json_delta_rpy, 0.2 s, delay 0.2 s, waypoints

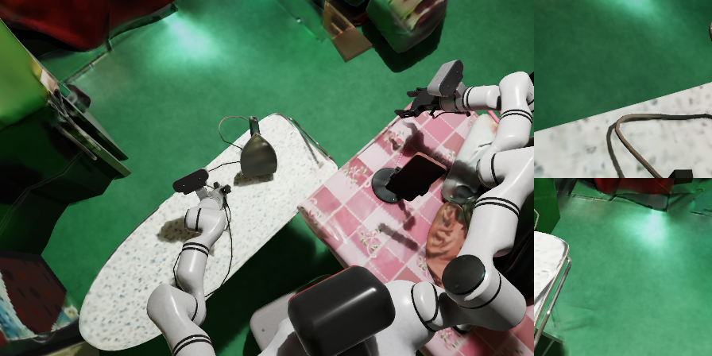R 429 -515 180, 52 25 -82, 48 -88 3, 64. L 481 75 22, 40 -20 -90, -6 -98 19, 16. Camera 155 70 1211, 24 -12 -96, -45 -89 0

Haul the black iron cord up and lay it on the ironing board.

{"left": {"position": {"x": 3.9, "y": 3.8, "z": 1.8}, "rotation": {"roll": 0.2, "pitch": -0.2, "yaw": 0.2}, "grip": 0.00}}
